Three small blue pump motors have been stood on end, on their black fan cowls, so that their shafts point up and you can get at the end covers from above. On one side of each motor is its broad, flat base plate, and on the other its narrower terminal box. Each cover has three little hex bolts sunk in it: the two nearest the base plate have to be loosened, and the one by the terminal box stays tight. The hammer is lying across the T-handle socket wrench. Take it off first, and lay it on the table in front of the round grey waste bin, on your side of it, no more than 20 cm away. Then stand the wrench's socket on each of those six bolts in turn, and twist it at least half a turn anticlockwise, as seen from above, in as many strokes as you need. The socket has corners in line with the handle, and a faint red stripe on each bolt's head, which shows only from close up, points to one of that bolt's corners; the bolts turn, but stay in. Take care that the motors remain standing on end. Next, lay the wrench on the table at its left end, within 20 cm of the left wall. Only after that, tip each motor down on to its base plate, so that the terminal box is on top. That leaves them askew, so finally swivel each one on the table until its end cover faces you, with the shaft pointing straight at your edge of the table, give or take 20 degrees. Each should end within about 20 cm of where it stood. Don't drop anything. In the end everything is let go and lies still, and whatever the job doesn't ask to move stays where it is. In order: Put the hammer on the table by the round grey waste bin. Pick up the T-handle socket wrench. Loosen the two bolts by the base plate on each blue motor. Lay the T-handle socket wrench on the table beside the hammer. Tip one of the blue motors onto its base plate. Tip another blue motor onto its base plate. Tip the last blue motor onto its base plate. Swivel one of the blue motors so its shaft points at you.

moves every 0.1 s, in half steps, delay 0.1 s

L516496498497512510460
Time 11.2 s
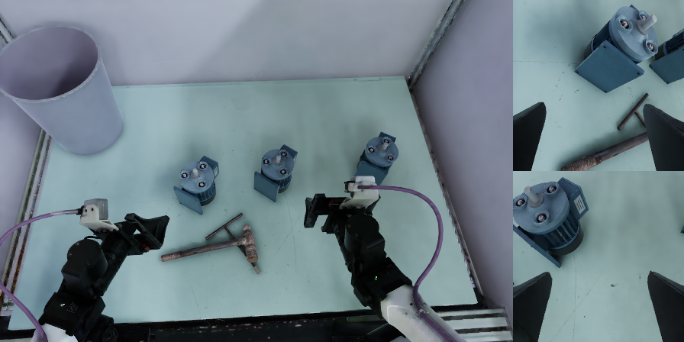C561 R546695340486529595598518509090 L444700329526527593585448491090

L535492496495524520460
L547486496492534529471
L561468496496542532500
L563456498500546530500
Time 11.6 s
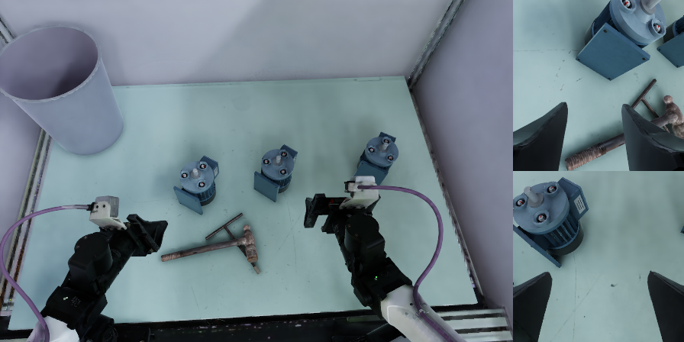C561 R546695340486529595598518509090 L448703328532537587589457485050

L563458496500546530500
L561466494498546532500
L562468492498548534500
L562468492498548534500
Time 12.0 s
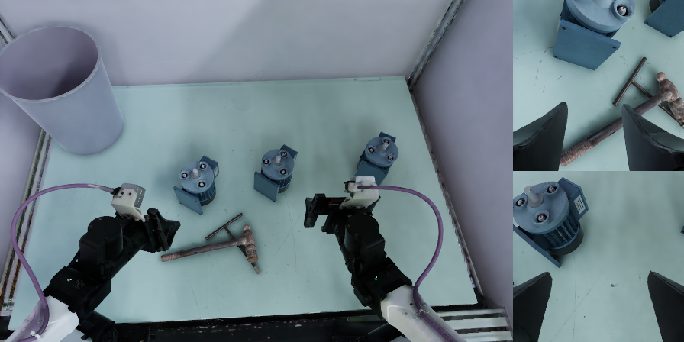C561 R546695340486529595598518509090 L457700328543546578590470468050

L560468492496548532500
L560472490496548532500
L560476488496548530500
L560484486498550528500
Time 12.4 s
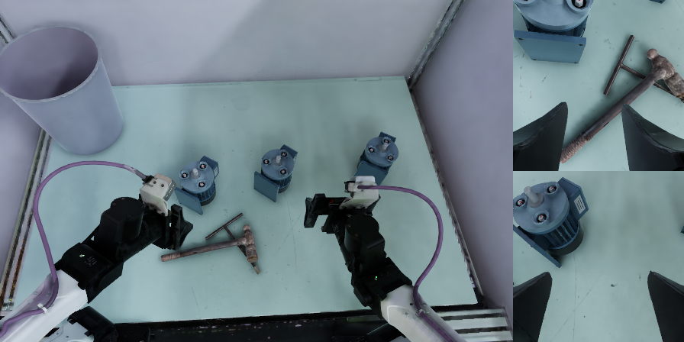C561 R546695340486529595598518509090 L465698327549558565585483451050

L558494485499552526500
L558502487499554524500
L560504488499556520500
L564504488500558518500
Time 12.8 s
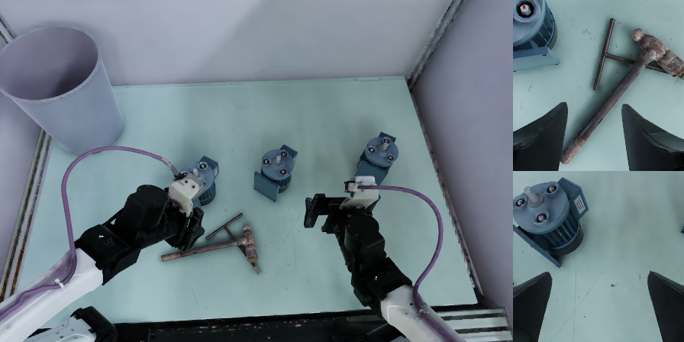C561 R546695340486529595598518509090 L472702326553568551574492433050

L566504488500558516500
L568504489500558516500
L568504487500558514500
L566506487500558514500
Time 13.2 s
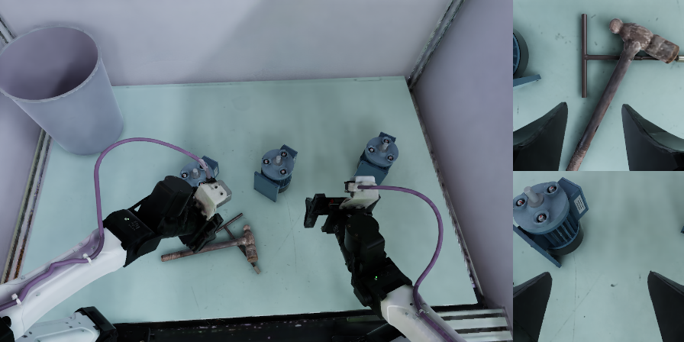C561 R546695340486529595598518509090 L480706325556575535556497417050

L567506485498558514500
L560510486498554512500
L552512487499548510500
L540510485499538506500
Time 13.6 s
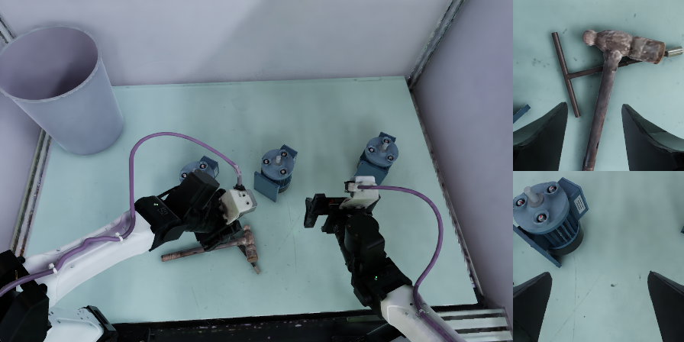C561 R546695340486529595598518509090 L488711324555581521535500406050

L530508488499528504500
L526502489500522500500
L525500493498518498500
L525498493499516496500
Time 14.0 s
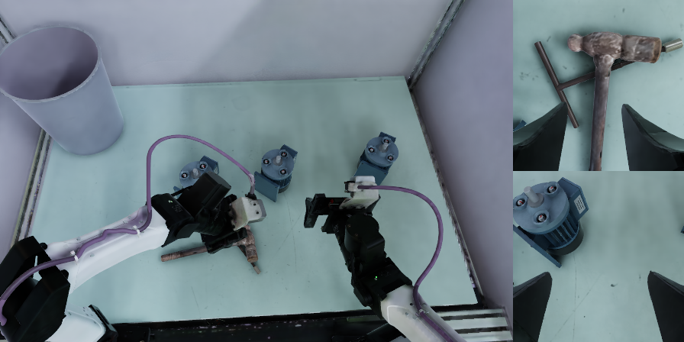C561 R546695340486529595598518509090 L489715323552584515527501404050

L527498493499514494500
L527498493499514494500
L529496496501512494500
L529494498501512492500
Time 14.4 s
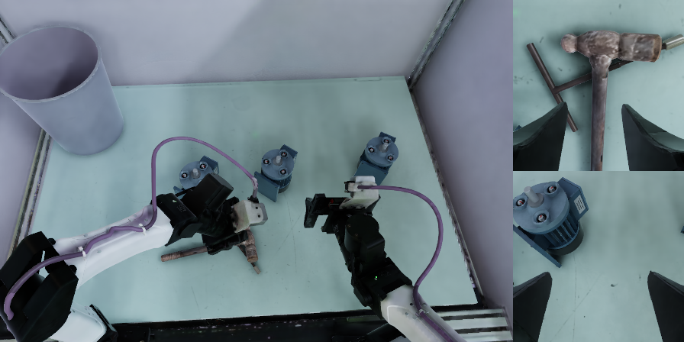C561 R546695340486529595598518509090 L490717323551585513524500403050

L526488499501510492500
L526482501501508490500
L526482499501508490500
L526482499501508490500
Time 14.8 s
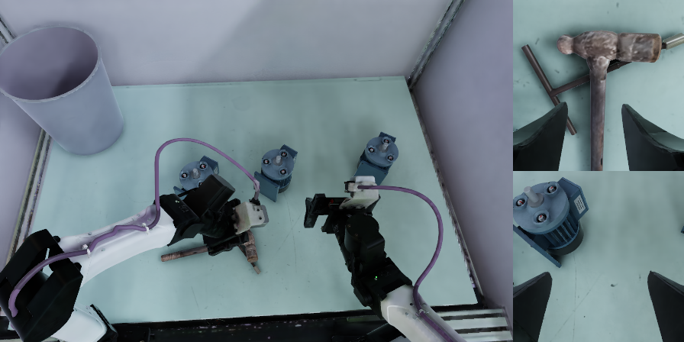C561 R546695340486529595598518509090 L490718323551585512522500403050

L524482499501506490500
L522482501501506492500
L518484502501504492500
L512490504
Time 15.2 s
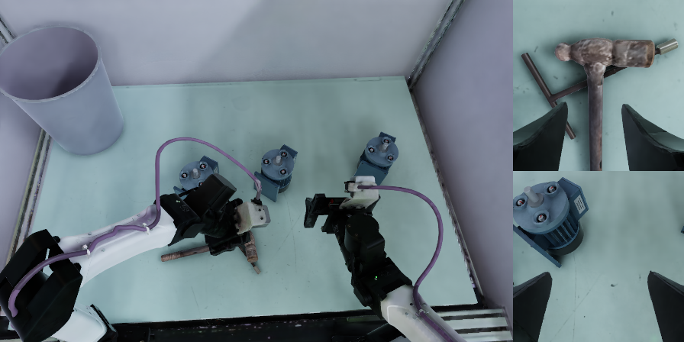C561 R546695340486529595598518509090 L493716323554583511520500402050

L504498501
hold
hold
hold
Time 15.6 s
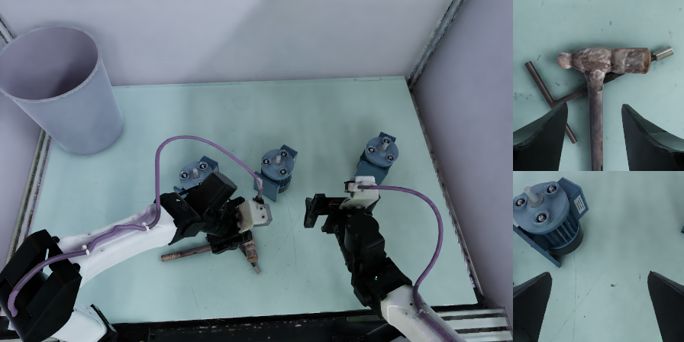C561 R546695340486529595598518509090 L493716323556582511519500402050

L498502500
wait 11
L498520500
L500532502
L500534500
L496542497
L495538495
L496536497
